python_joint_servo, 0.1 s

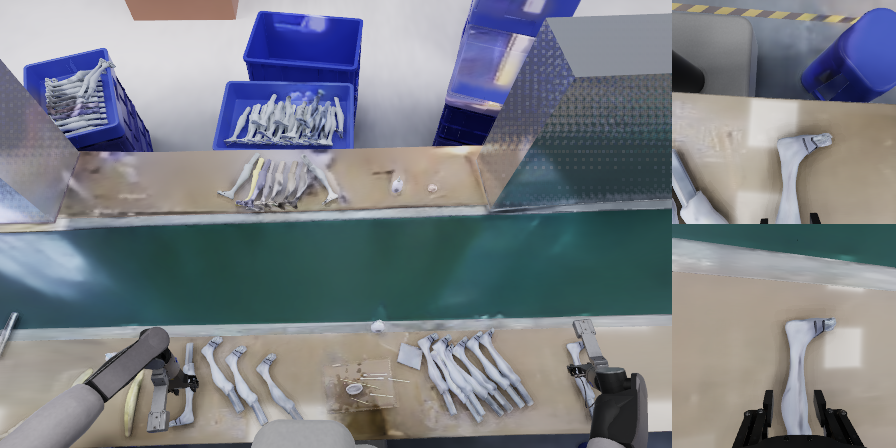R joints -56 76 39 -66 40 36 30, 279 -752 78, 30 -29 -91, -1 -95 30, 38. L joints 51 108 -17 -105 33 -55 -43, 245 385 71, -21 -2 -98, -9 100 0, 40. Camera 78 -29 1309, 49 -2 -87, -3 -100 1
right.servo_j([-0.973, 1.334, 0.676, -1.147, 0.701, 0.636, 0.526])
right.gripper.move(0.038)
left.servo_j([0.883, 1.876, -0.291, -1.826, 0.573, -0.958, -0.744])
left.gripper.move(0.040)

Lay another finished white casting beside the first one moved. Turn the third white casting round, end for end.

right.servo_j([-1.102, 1.189, 0.924, -1.394, 0.560, 0.739, 0.597])
left.servo_j([0.835, 1.889, -0.270, -1.844, 0.472, -0.909, -0.805])
left.gripper.move(0.041)
